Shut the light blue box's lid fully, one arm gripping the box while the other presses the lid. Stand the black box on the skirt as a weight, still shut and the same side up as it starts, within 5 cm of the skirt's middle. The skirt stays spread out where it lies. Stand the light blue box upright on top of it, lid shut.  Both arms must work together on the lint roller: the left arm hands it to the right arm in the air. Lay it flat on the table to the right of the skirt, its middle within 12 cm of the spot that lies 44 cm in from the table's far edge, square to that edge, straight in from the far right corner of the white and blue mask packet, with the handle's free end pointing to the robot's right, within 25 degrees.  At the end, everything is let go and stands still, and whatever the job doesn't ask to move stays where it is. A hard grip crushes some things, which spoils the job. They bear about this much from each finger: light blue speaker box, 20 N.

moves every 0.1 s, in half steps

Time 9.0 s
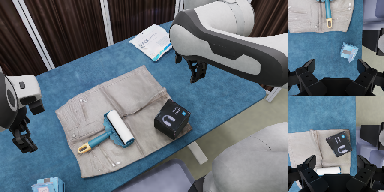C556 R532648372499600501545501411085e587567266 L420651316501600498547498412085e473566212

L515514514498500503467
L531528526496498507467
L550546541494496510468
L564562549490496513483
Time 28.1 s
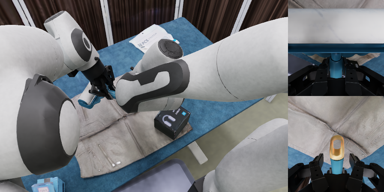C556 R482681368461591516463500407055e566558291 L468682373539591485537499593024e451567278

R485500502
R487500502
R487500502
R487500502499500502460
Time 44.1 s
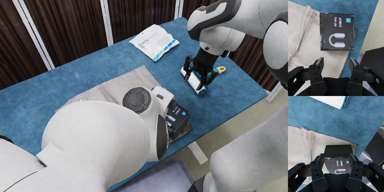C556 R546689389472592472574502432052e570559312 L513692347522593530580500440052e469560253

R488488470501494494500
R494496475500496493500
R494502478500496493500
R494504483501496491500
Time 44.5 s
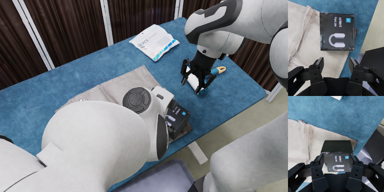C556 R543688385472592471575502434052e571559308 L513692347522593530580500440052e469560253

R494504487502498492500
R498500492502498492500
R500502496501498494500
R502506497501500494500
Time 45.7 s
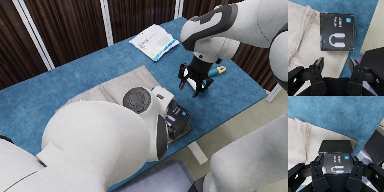C556 R542691382475592471576501435052e571559308 L513692347522593530580500440052e469560253

R504498505
R504496505
R504496505
R502498504
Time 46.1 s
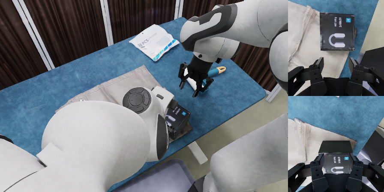C556 R542691383476593472576500435052e571559308 L513692347522593530580500440052e469560253

hold
hold
hold
hold
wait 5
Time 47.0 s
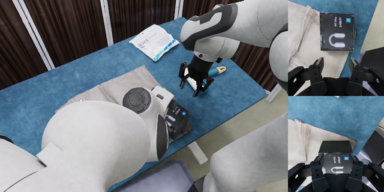C556 R542691383476593472576500435052e571559308 L513692347522593530580500440052e469560253

hold
hold
R498518499500500500460 L502518501
R496534495500500500460 L502534504
R492564490500500500460 L505564508
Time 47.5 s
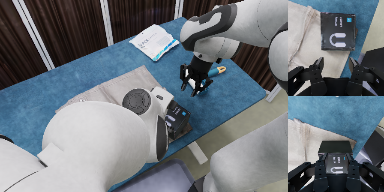C556 R542692383476593471576499435029e570559309 L512692347521593531580501440052e469560254

R488588488500500500464 L510590511
R487584490501502503479 L513590513
R483584490501500505489 L515598514
R482574494501500505500 L517590519495502497500
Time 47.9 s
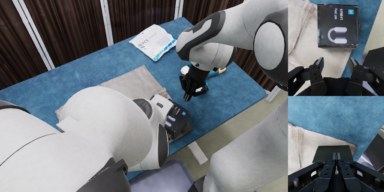C556 R542702381478593470576497435001e567560316 L512701346520593531580503440052e470562264

R481566496503500507500 L516582524
R483560497504502505500 L515572525
R485542498504502505500 L512556523
R488528497504502505499 L511542521
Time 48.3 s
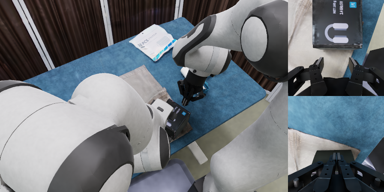C556 R541709380478593470576497435001e564562321 L513708347521593531580502440052e470566274

R488516497504502505499 L509528520
R488510500506502506499 L508522518
R487508499506502506499 L506520517
R485508498506502506499 L507520516
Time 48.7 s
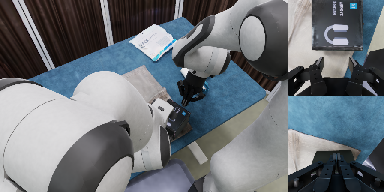C556 R541710380478593469576497435001e564562322 L514709348522593531580501440052e470566276

R484508495504500505499 L507522516
R484508493504500505499 L508522518
R483508490504502505499 L511524521
R480508486504502505499 L513524524
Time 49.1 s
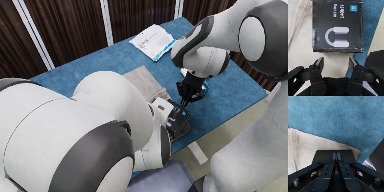C556 R540710380478593469576496436001e564562322 L514709349522592532580502440052e470567276

R480508483504502505499 L516526524
R481508484506504506499 L516528521
R480506483506504506499 L517528522
R478504482506504506499 L517530522494500499500
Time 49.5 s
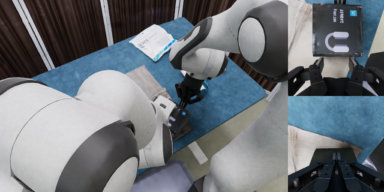C556 R539710378478592469577496436001e563562322 L516708351522592532580502440052e471567277

R480502483506504506499 L516530521494500499500
R484500488506504506499 L513530517494500499500
R486498489506504506499 L511528516494500499500
R486498489506504506499 L511528516494500499500
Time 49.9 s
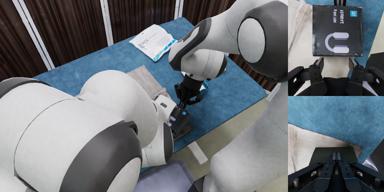C556 R538711377478593469577496436001e563562322 L516708351521592532580502440052e472567277

R486498489506504506499 L511528516494500499500
R486498489506504506499 L511528516
R486498489504502505499 L511528516
R488496488 L511526516
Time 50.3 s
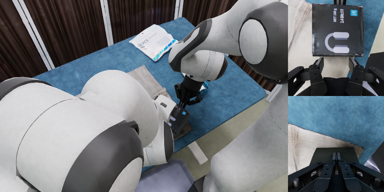C556 R538711377477593472575499434001e563562321 L516709351521593531580502441052e473567277

R488498488 L511524516
R488498488 L511524516
R488488488 L511512516
R488476488 L511502516
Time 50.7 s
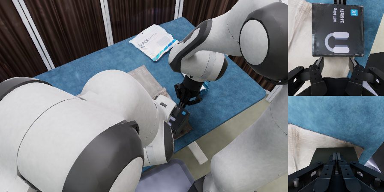C556 R538711377477593473575499434001e564561320 L516709351521593531581501441052e473567277

R488458488 L511484516
R491442488 L512464514
R484430488 L507446516
R481426489 L502430515
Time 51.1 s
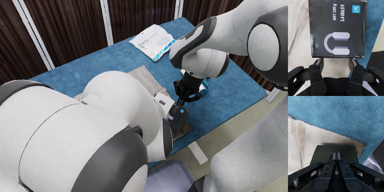C556 R536706378475593474576502435001e565560317 L515708352520594529581501441052e474567275

R458440492495502497499 L479432520503504495500
R434456493493502496499 L454440522503506495500
R439474489491500495499 L457454518504506498500
R425490493491500495499 L444466520504506498500
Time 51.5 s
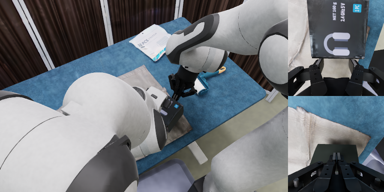C556 R529698379474593476575504434001e567559310 L507702354521594528580500440052e470563269

R418498498491502495499 L437474523504504498500
R432504497489502496499 L452476523505504496500
R422508502490504497499 L442478526505504496500
R415514506488504497499 L434476528505504496500
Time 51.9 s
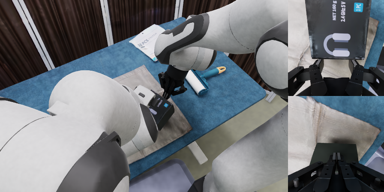C556 R519696380474594476575504434001e565559311 L497703355521594528579500439052e468563268

R430516505489506498499 L449474528505504496500
R422518510490506497499 L442472531505504496500
R414518512490506497499 L434472533505504496500
R427518510490504497499 L448472529505502496500
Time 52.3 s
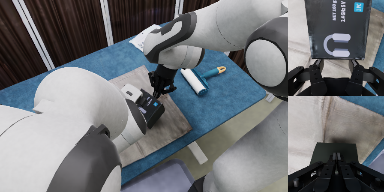C556 R509696381474593475575503434001e561560314 L487703356521594527579501438052e465563268

R418518512492504498499 L438472533506502494500
R413518513492506498499 L433472535506502494500
R428518511492506498499 L448474532506504494500
R419518515493506496499 L439474536506504494500
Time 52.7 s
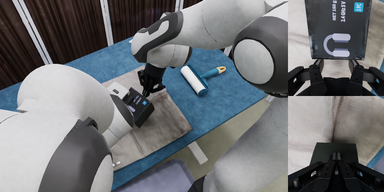C556 R499696382474593475574503433001e557562318 L477703358521594527578501437052e463562268

R414518516493506496499 L434474537506502494500
R426518514493506496499 L447474534506502494500
R426530514494506499499 L447486534506502494500
R432542513494504499499 L452498534506504494500
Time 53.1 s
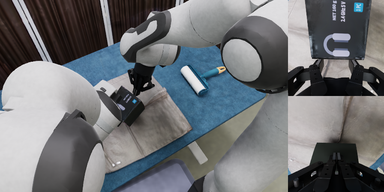C556 R489696384474593475574503432001e553563322 L467702360521594527578501437052e460562268

R447542511494504499499 L467500532506504494500
R462552510493504496499 L483516532503502495500
R473558507493506496499 L496530530
R480552507494506499499 L506536529
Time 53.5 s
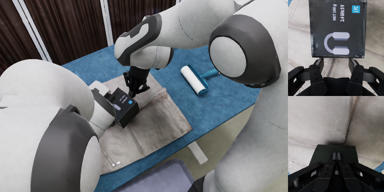C556 R485702385474593474573501432001e549566326 L463704360522593528578500437052e459563269

R483550506494504499499 L508540530
R483544506 L508540530
R482538508 L507536532
R480530507 L506528529
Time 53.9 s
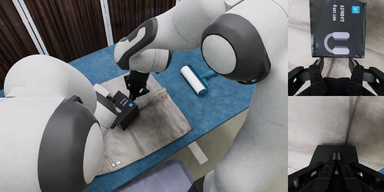C556 R486707385475593474572500431001e547567329 L463708360523593527577499437052e459565274

R480528507 L506524529
R480528507 L506522529
R481528505 L506522529
R481528505 L505524526
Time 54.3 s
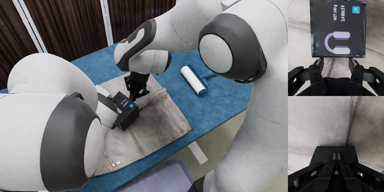C556 R486708385475593474572500431001e546568330 L463710360523593528577500437052e459565276

R479530504 L505528526
R479526504 L505524526
R479522504 L504522525
R478518501 L505518524
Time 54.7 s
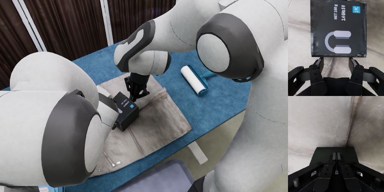C556 R486710385475593474572500431001e546569331 L463711361523593528577500437052e459566277

R478516501 L505516524
R478516501 L505516524
R478516501 L505516524
R478514501 L506516522
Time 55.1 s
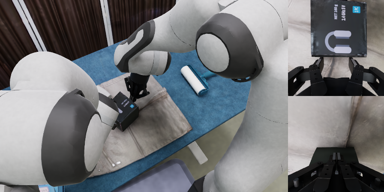C556 R486710385475593474572500431001e546569331 L463711361523593528577500436052e459566278

R478514501 L506516522
R478514501 L506514522
R478514501 L506514522
R485512502 L503512514
R491510507 L501510505
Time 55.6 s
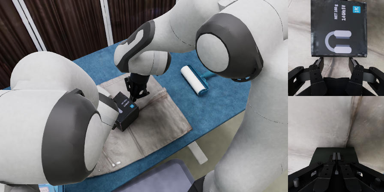C556 R486711385475593474572500431001e546569331 L463711361523593528577500437052e459566278

R503508511 L499506495
R514504515 L496502484
R523488520 L492474474
R530470527 L487448467
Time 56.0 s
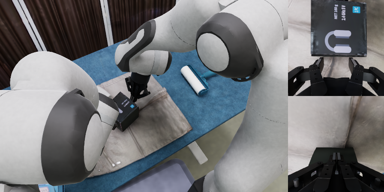C556 R487710385475593473572500431001e546569331 L463711361523593529577500437052e458566276

R532440533 L476420458
R531412535 L468398448
R537398536 L461410437487492499533
R544394535 L458434431475486499533
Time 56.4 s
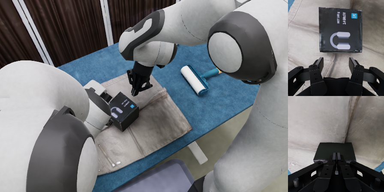C556 R488699388472592472573501431001e551566327 L459700359523594527578499437059e458562266

R545416534 L464462435470484499532
R554424534500502493499 L463486436468484499521
R560428536501502491499 L461500440467484501509
R564432538499502490499 L460508442467484501500
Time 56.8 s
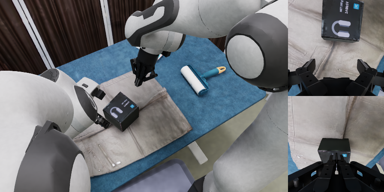C556 R492688390471592472573503432001e556562321 L455697353521596517582492443085e458560259

R563432540499504490499 L453508442461480503500
R563432540499504490499 L447506441457478502500
R551454532501504491499 L441506439452476502500
R540474526499502490499 L437510442450474503500
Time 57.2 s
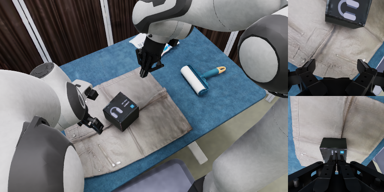C556 R498677393470592473573503432001e560561316 L448698345520598497588481456085e455560260

R533492519499502490499 L434514442450474503500
R528502516499502490499 L436522443447474503500
R526504518499502490499 L435526445446474505500
R526504518499502490499 L435528445445474507500
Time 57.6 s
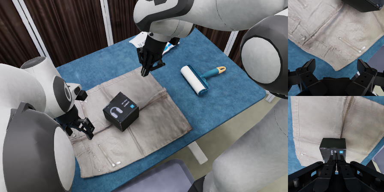C556 R499677394471592473573502432001e561561316 L440699337521595477593473474085e452561264

R522504518499502490499 L434528447446476512500
R516502516499502495499 L434526447446478517500
R507504511 L434524447447480519500
R500506507 L432522446447480519500
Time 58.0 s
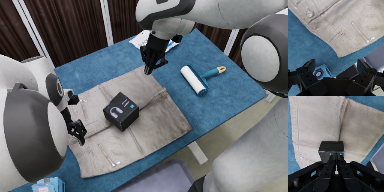C556 R502676395474593473572500431001e561561316 L432701329519588457596475491085e448565272

R496508502 L432520446447480519500
R496506500 L430520445446480521500
R496502500 L429520444446480521500
L429520444445480523500
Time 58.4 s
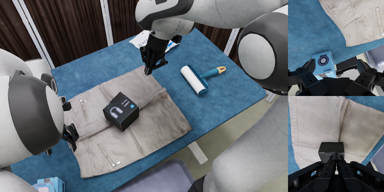C556 R502677396474593472572499431001e560561317 L425703323517579441598482504085e444569280

R497498498 L430518445445480523500
R497498498 L433518449447482522500
R498498496 L446514461459488518500
R498498496 L457518467469492514500
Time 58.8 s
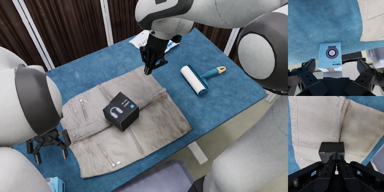C556 R501677396474593472572500431001e560561318 L417706316518564425598493518085e440576290

R498498496 L467516469477494512500
L475512471480498509500
L479510473485500510500
L482510475489500507500
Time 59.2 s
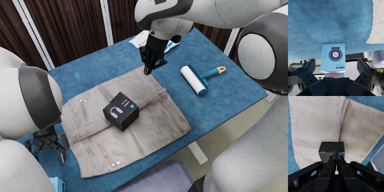C556 R501677396474593472572500431001e560561318 L416709313518560422598496520085e438579293

L484510476490500506500
L484510476491502507500
L484514476491502507500
L485516477494502506500
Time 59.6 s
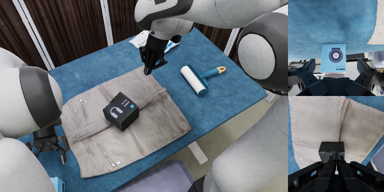C556 R501677396474593472572500431001e560561318 L416711312519559421598497521085e438580294

L485516477494502506500
L484512479494502506500
L486508480494502506500
L485504482496502507500
